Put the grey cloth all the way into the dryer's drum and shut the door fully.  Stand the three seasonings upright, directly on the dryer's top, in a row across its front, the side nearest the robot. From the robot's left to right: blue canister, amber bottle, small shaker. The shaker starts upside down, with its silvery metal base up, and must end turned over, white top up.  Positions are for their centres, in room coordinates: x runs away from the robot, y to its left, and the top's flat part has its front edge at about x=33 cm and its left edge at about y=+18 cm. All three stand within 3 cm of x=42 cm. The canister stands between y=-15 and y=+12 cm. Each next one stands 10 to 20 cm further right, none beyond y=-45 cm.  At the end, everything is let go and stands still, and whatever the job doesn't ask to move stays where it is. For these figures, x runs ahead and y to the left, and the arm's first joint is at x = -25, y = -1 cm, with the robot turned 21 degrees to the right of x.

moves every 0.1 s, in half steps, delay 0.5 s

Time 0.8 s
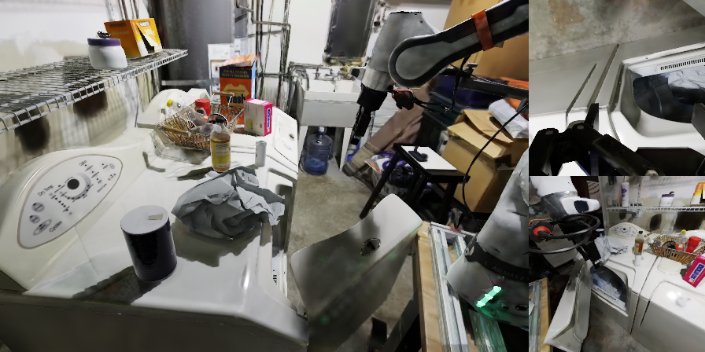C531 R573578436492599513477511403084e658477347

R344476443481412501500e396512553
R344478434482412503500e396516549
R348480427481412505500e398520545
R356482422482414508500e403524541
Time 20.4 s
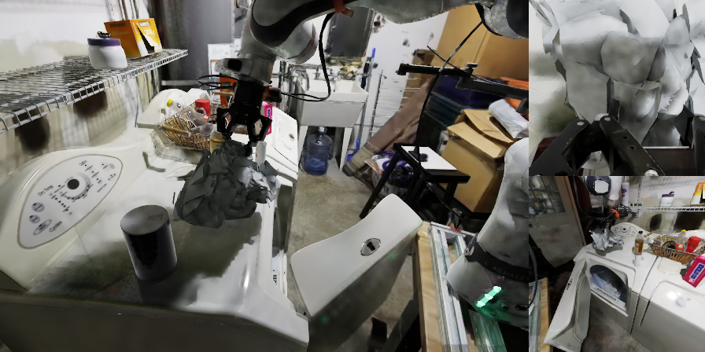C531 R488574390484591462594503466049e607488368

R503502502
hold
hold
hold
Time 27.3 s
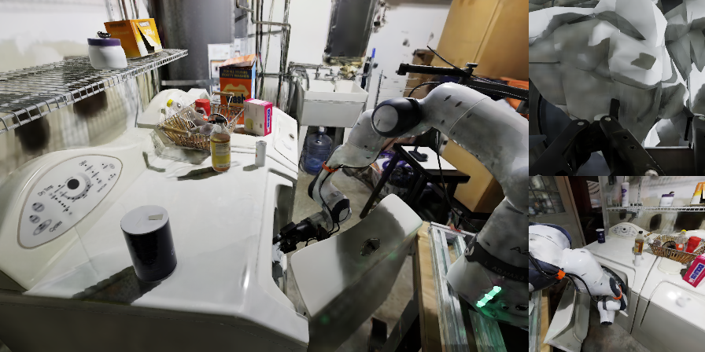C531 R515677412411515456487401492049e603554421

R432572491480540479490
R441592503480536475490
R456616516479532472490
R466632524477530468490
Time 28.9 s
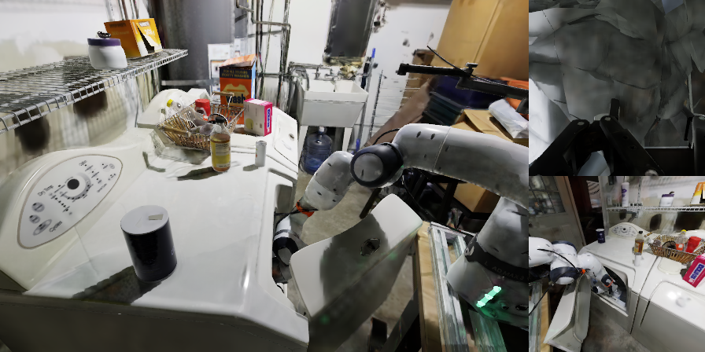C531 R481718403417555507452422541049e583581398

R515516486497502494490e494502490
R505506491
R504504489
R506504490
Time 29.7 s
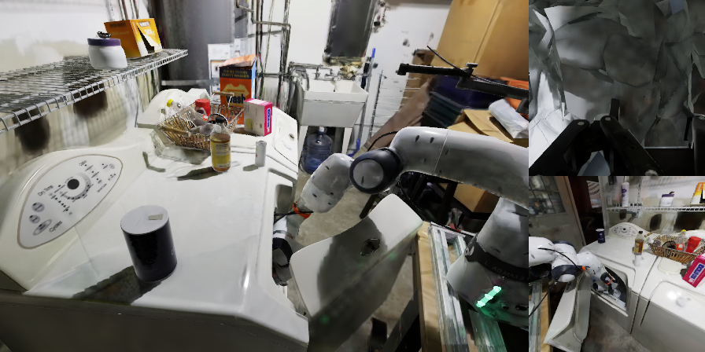C531 R482721402421561508448427544049e581582394

R506504490499498497536
R506504490499498497536
R505502491499498497528
R502498497498500499519
R501496503498502499510
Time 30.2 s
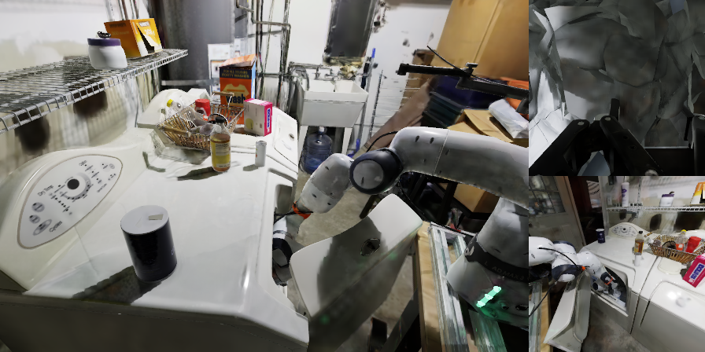C531 R482721402422561508448427544049e581582393

R500494507
R500494509
R498494508
R499492506
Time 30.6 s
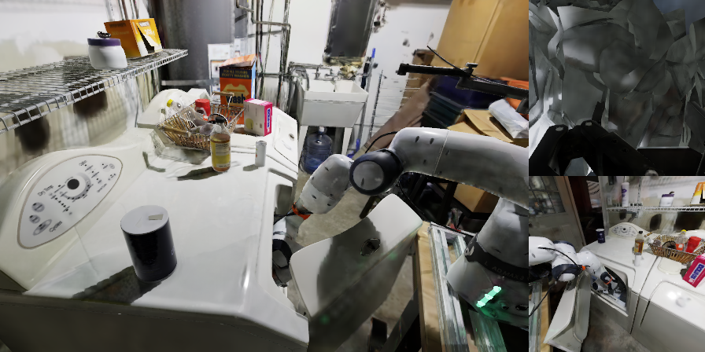C531 R482722400422563507446428543078e581583393

R497492505
R498494503
R500494504
R501496503
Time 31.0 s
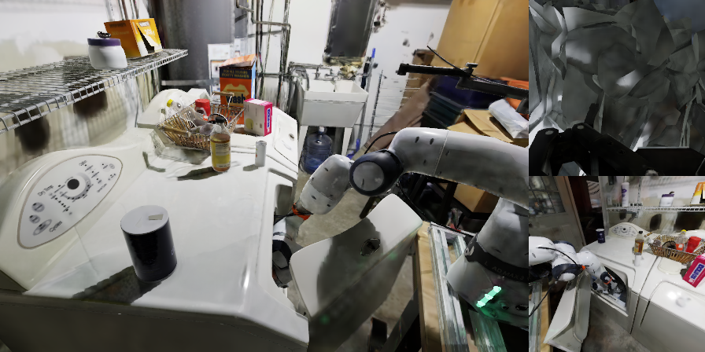C531 R483723400423563508446428544084e581583393

R534476501503482506500
R566454501509464512500
R596432502512448516500
R614414503511442520500
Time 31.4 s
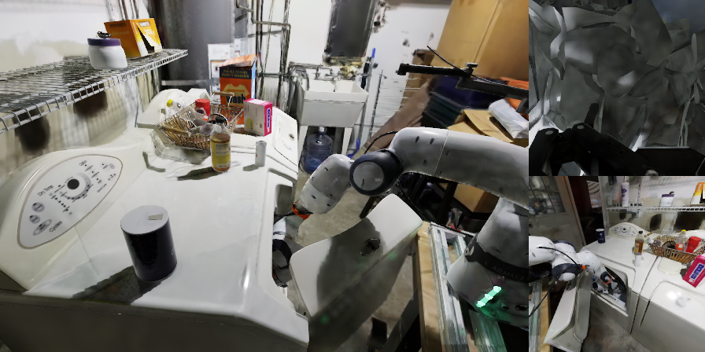C531 R482722400423563508446428544084e581582393

R618400496511440520500
R617390484510438519500e538368563
R611380476508438514500e529360542
R605372470507438508500
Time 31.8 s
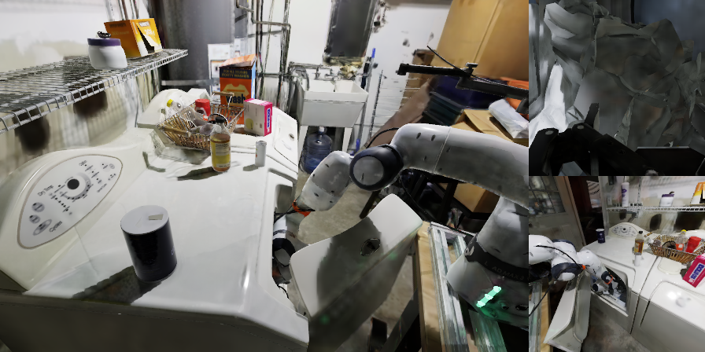C531 R488720402421561501443425534084e583577398

R597360470506440501500
R593352475507442495500
R591340478509446489500
R589334482508448482500
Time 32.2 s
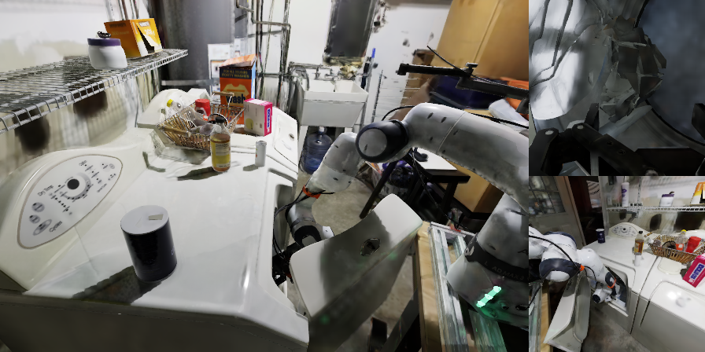C531 R505710406419556483442419512084e589563409

R591330483509448475500
R591330483512448470500
R588330479516450468500
R587332473519454467500
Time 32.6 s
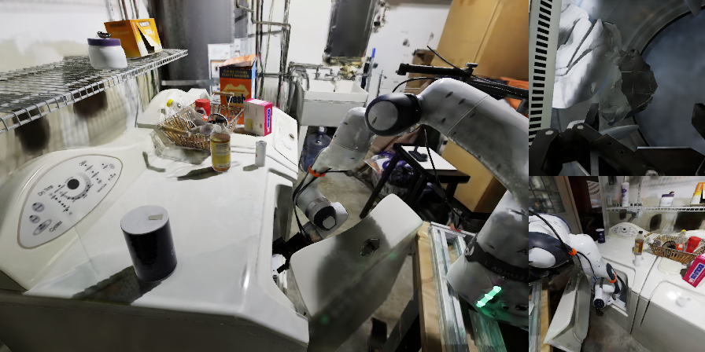C531 R517696408426559467440421493084e592546411

R585334464521456468460
R585338456524458470460
R582338445527462474460
R580340437530464476460
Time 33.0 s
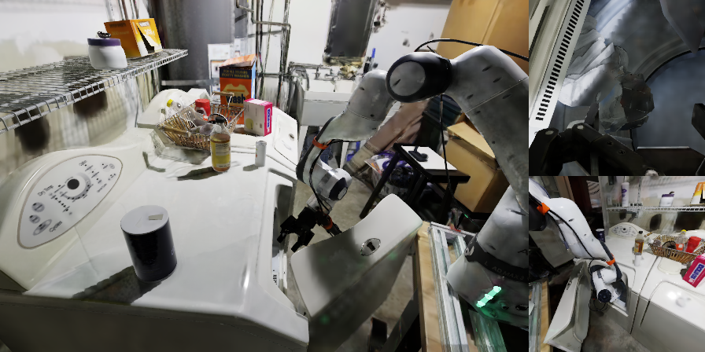C531 R530674411442569456434429475084e596522404

R578338427535466479460
R576338419539468481460
R576352407537470480460
R577368401537474480467
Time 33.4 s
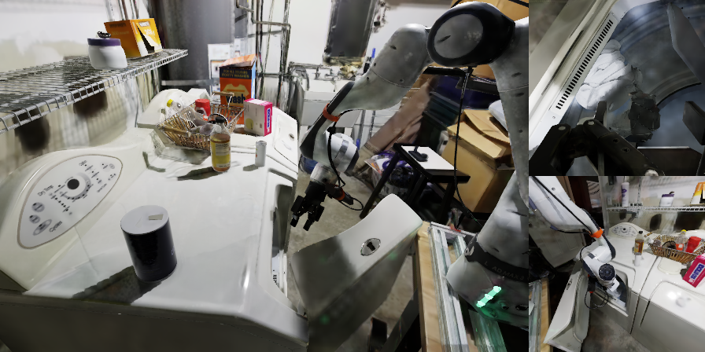C531 R541648410465583456431445453062e606497387

R581404390533480478476
R582436381531484474486
R586476365526488467495
R587506356523492460500
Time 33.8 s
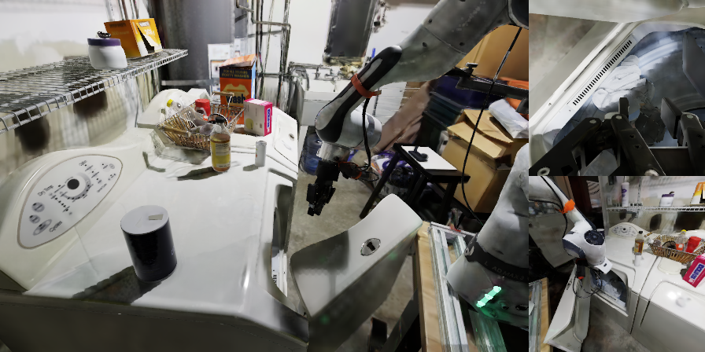C531 R550625402480592467433463436024e623482369

R585528355520496461500
R582542360516498463500
R577552373513500473500
R573558388509498480500
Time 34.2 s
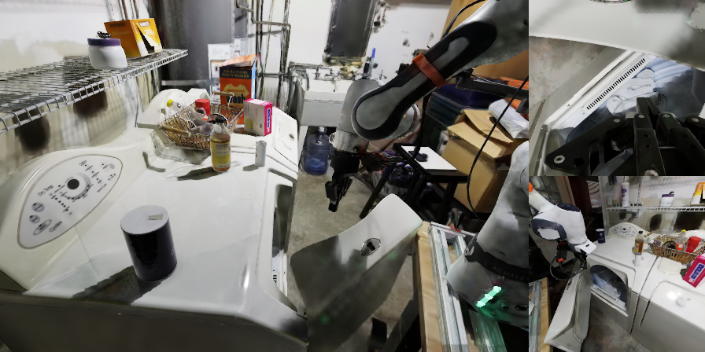C531 R559613386493598480434480428000e642476354

R565564399503500490500
R557568404498500499500
R539550432
R524532458
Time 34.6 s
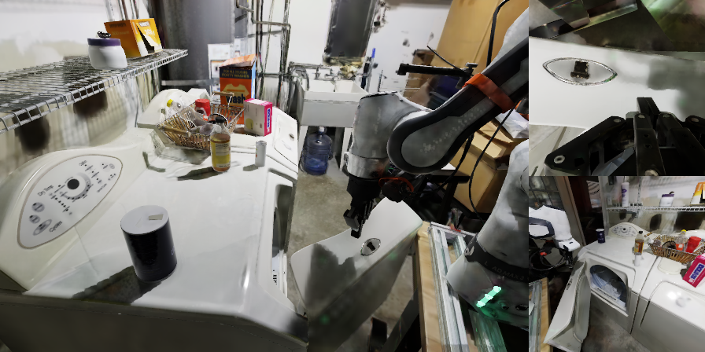C531 R570619364509599487430497429000e649476346

R506516478501494498500
R497508485501494498500
R496506486499492497500
R497506485499492497500
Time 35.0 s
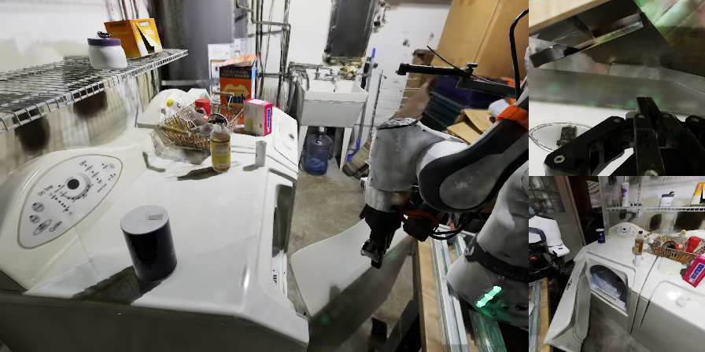C531 R578627352512598487428499431000e650476344

R496506486499492497500
R494504490499494497500
R494502494
R495500497
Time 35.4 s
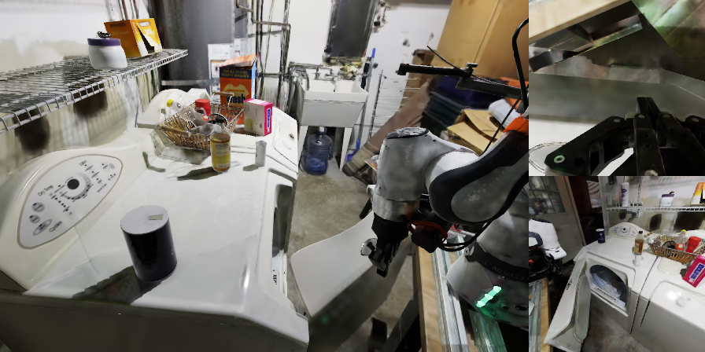C531 R581629349511599487427499432000e649476344

hold
hold
R502498504
R504498505
